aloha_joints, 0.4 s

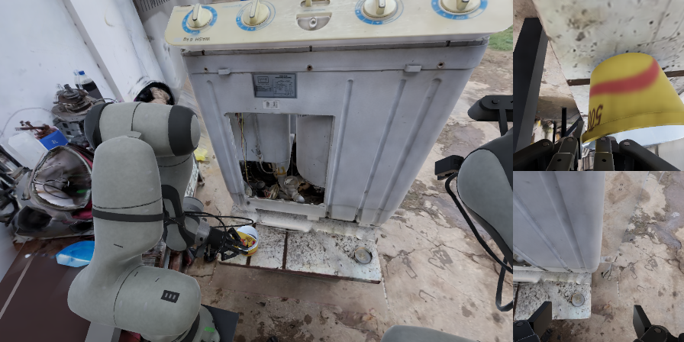R joints -3 -64 -7 -161 -3 127 -8, 351 -334 543, 50 -1 -86, 1 -100 2, 88. L joints 3 37 12 -147 -86 122 10, 308 216 71, 10 -77 -63, 100 6 8, 15. Camera -71 -36 967, 65 25 -72, 24 -96 -12
[0.058, 0.654, 0.212, -2.561, -1.499, 2.124, 0.168, 0.17, -0.058, -1.119, -0.127, -2.816, -0.057, 2.212, -0.148, 1.00]

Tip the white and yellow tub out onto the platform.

[0.066, 0.554, 0.199, -2.645, -1.541, 2.055, -0.108, 0.00, -0.058, -1.119, -0.127, -2.816, -0.057, 2.212, -0.148, 1.00]
